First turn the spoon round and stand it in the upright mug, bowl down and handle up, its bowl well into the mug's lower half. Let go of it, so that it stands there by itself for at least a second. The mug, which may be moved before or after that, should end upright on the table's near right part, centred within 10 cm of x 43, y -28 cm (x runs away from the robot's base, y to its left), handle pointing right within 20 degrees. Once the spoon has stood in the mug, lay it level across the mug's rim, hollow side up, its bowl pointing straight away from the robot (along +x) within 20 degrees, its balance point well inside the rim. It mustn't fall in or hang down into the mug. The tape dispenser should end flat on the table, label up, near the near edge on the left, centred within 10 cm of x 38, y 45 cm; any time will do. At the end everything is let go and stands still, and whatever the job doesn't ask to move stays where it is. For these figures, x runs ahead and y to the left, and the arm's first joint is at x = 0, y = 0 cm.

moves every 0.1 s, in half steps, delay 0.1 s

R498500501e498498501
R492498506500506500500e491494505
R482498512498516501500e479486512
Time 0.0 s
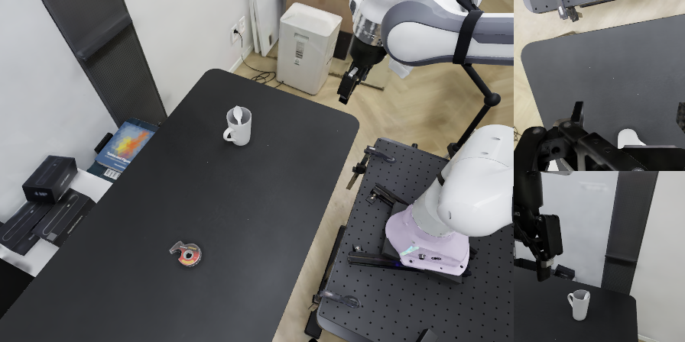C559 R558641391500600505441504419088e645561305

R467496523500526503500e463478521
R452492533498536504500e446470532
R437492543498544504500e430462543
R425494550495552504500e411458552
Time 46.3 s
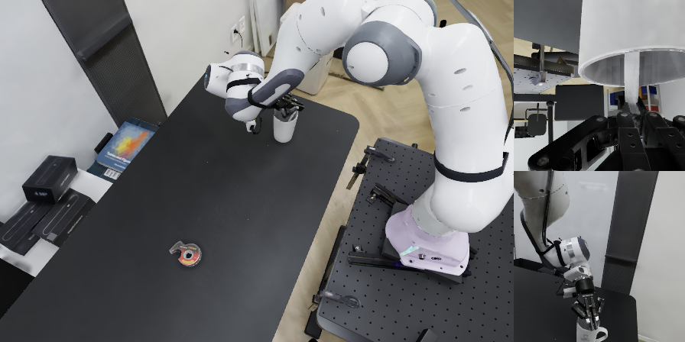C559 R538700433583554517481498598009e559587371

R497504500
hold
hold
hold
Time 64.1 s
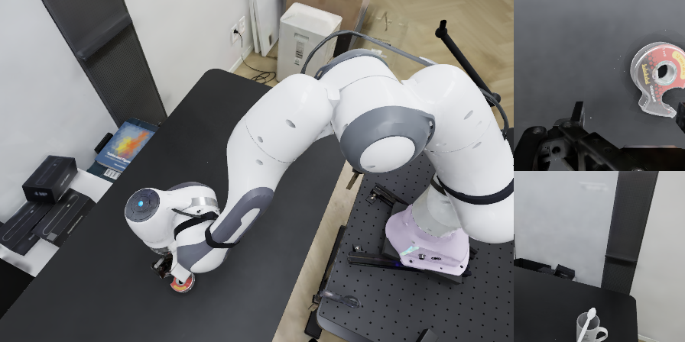C559 R447721311501600499446499416088e541588331

R484544431502506503500
R480538452502506503500
R479544473502506503500
R478548489504504505500
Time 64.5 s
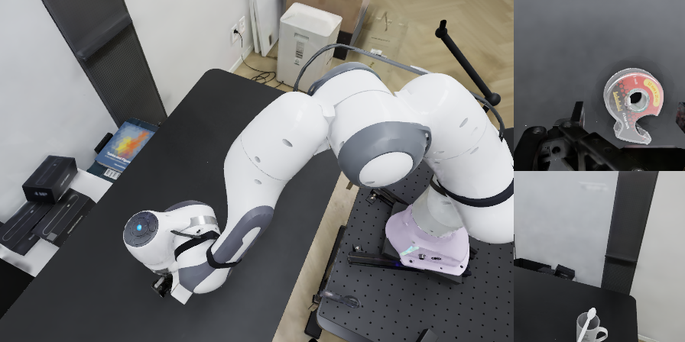C559 R448725299502600498446500416088e539591327

R478550497504504505500
R479548499504504505500
R478544497503504508500
R476540496503504508500
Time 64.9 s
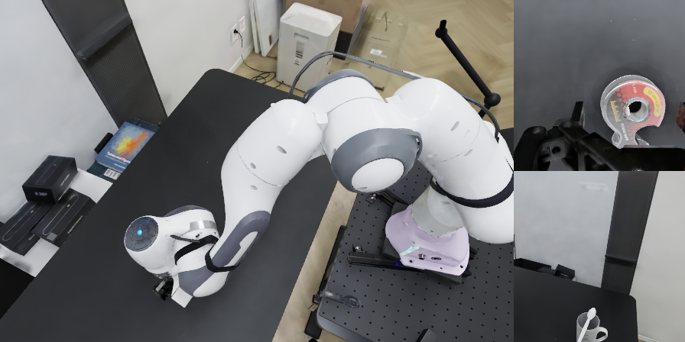C559 R448730299503600498445500416088e538594326

R476538496505504509500
R476538496506504508500
R478536497506502508500
R478532497506502508500
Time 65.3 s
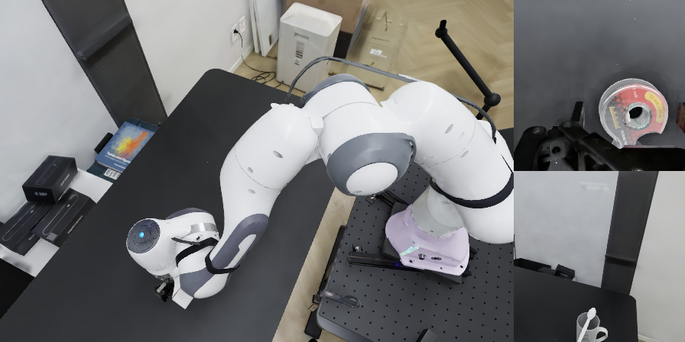C559 R448732298503600497445500416088e537596326

R477526500506502508500
R476522501506502508500
R477518503506504508500
R478518502506502508500
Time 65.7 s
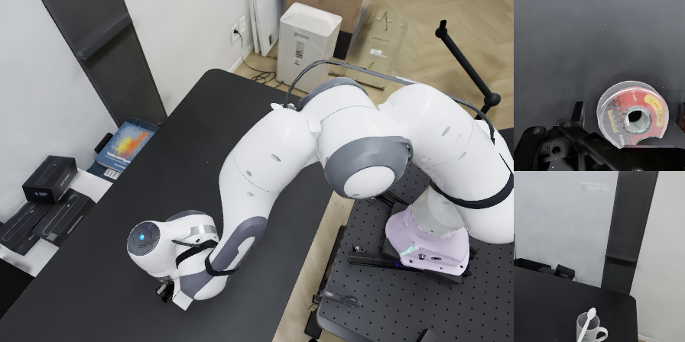C559 R448734298504600497445500416088e536597326

R480518501506502508500
R484518500505502506500
R489514499
R493506501
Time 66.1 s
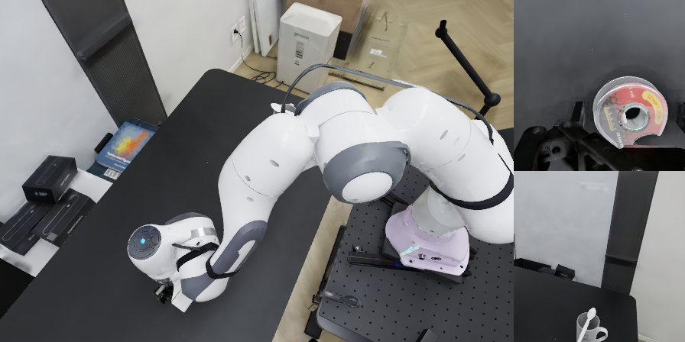C559 R446736298501600499445500417088e535599325

R495500504
R498496504
R500496503
R503496500
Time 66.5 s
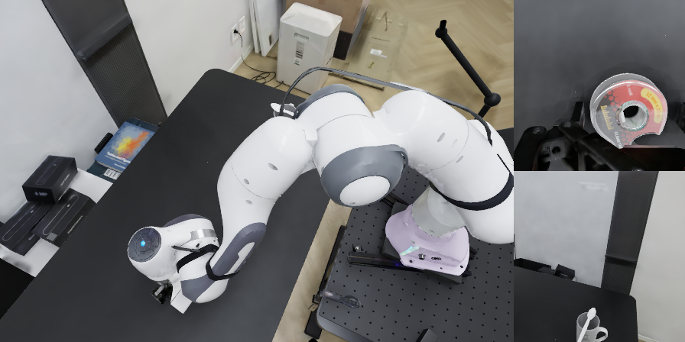C559 R445737298500600500444500417088e535600324

R504498499
R504498499
R504498499
R504498499
R504498499
R504498499
R504498499500500500460
R504498499500500500460
R504498499500500500460
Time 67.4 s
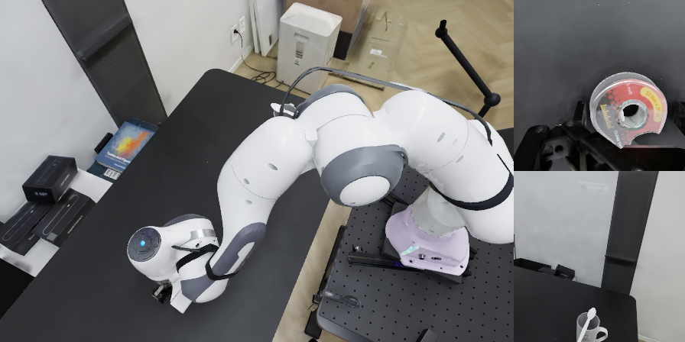C559 R445737298500600500444500417080e535600324

R504498499500500500460
R507500502499500498460
R507502505499500498460
R507502505499500498460
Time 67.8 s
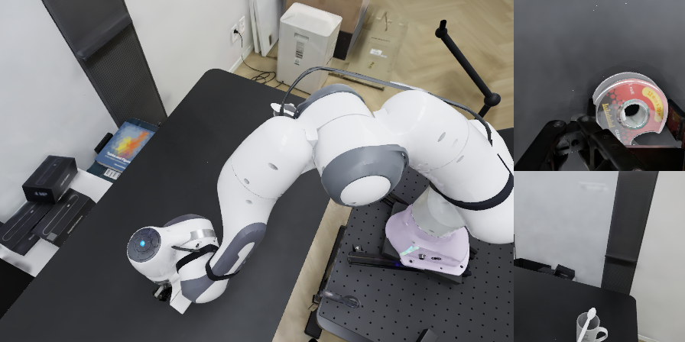C559 R444736297500600500444500417065e535600324

R507502505
R505502503
R504502502
R503502500
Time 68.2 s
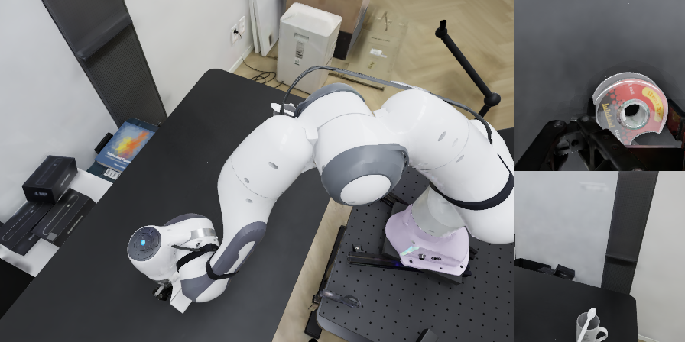C559 R445736298500600500444500417065e535599324

hold
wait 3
R513460490
R522420483
R543420464
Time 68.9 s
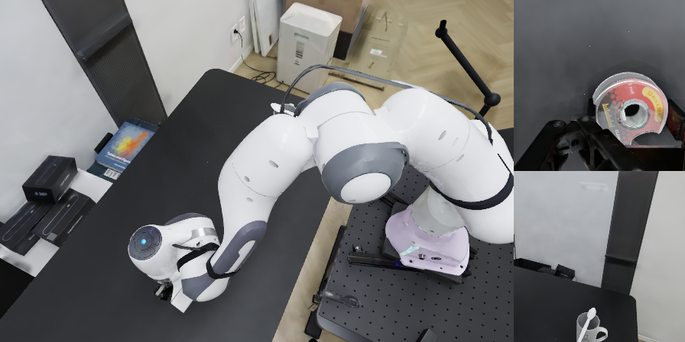C559 R446736297500600499444499417065e536598325

R557428450
R572450440
R560470453
R555482451
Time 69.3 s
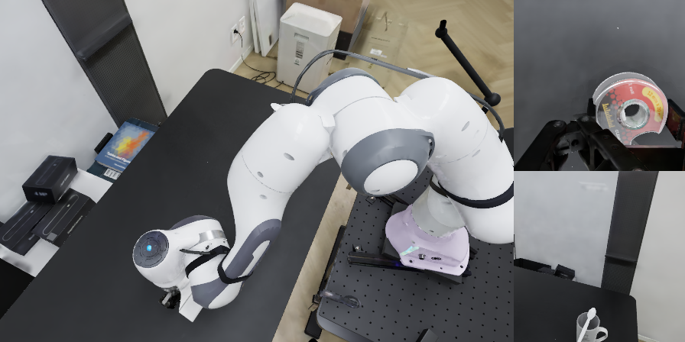C559 R452728292501600499446500416065e539591324

R553486448502506506490
R557488440502506506490
R540484450502504506490
R540482450502504506490
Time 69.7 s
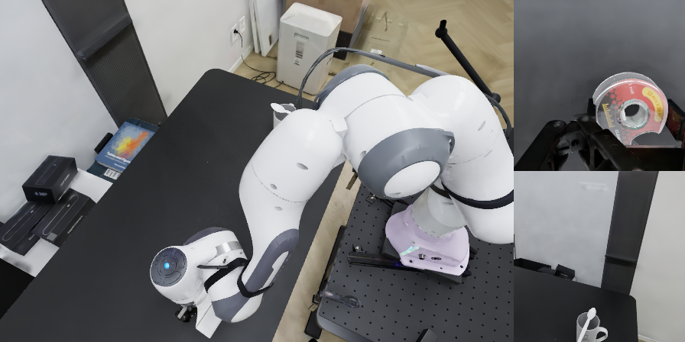C559 R463729284503600499446501416065e542587321

R540482450502504509490
R541484449502504509490
R535484454502504509490
R523496464502504509490
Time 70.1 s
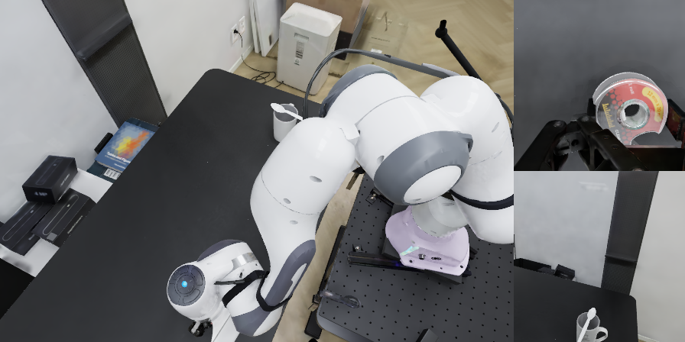C559 R473730275503600499446501416065e545583317

R507506477502504509490
R498514484502504509490
R491516489502504509490
R486516488501504507490
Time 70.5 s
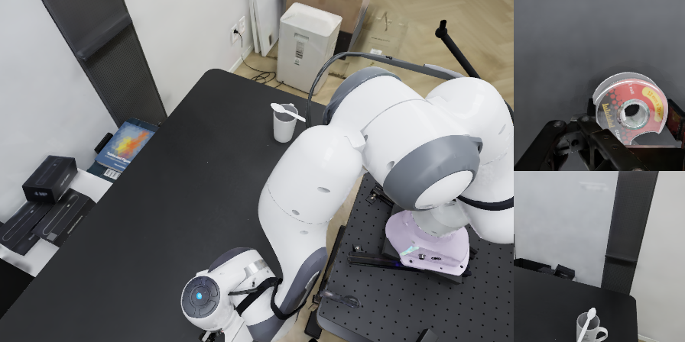C559 R478731272503600499446501416065e546582315

R482516487501504507490
R480516485501504507490
R479516483501504507490
R479516483501504507490
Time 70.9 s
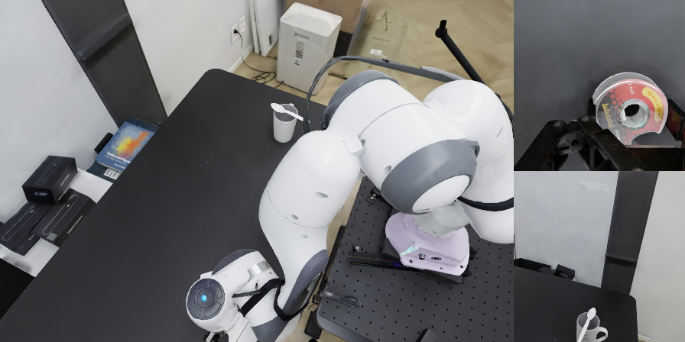C559 R480734272503600499445501416065e545583314

R478514485502502509490
R474508487502502509490
R473504488502504509490
R471502490501504507490
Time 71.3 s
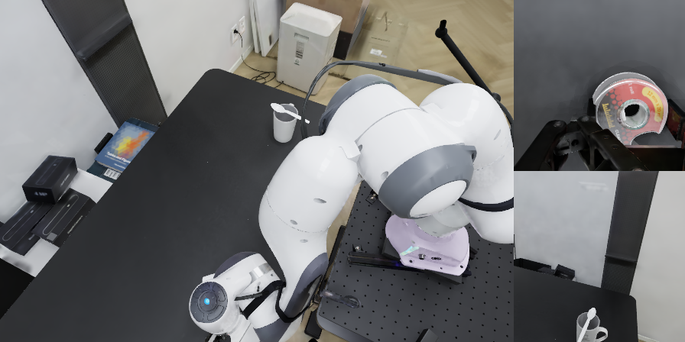C559 R481736271503600499446501416065e545585313

R471502490501504507490
R471502490501504507490
R471502490501504507490
R474500490501502507490
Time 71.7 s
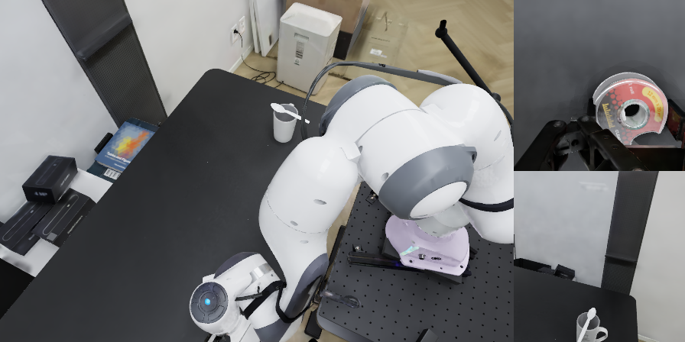C559 R481736271503600499445501417065e545585313

R480500491
R485500494
R493500498
hold
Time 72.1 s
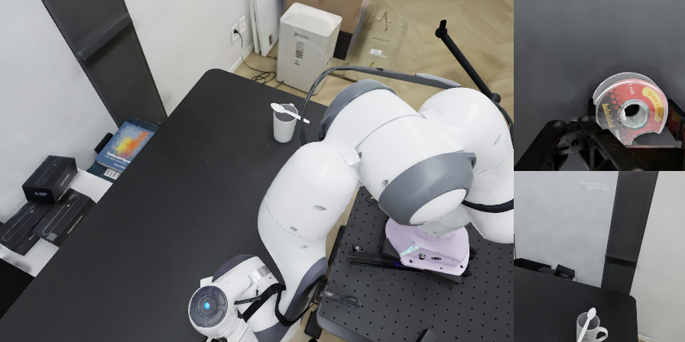C559 R478736269500600500444500417065e544585311

hold
hold
hold
R501500502499500498523
R501500502499500498523
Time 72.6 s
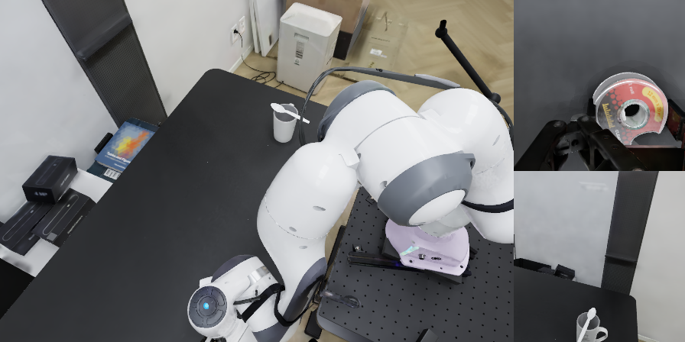C559 R478736269499600500444499417065e544586311

R501500502499500498523
R501500502499500498516
R501500502499500498507
hold
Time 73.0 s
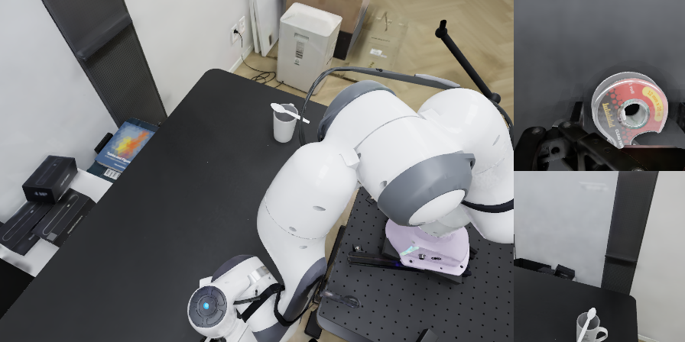C559 R478736269499600500444499417088e544586311

hold
hold
R505500496
R503498498
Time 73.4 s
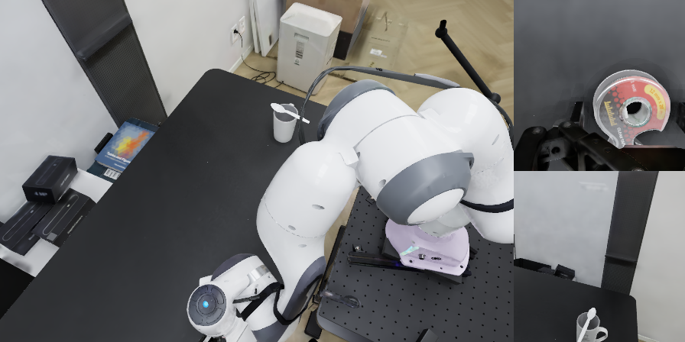C559 R477736270499600500444499417088e544586311

R503498498
hold
R502458506
R501418514
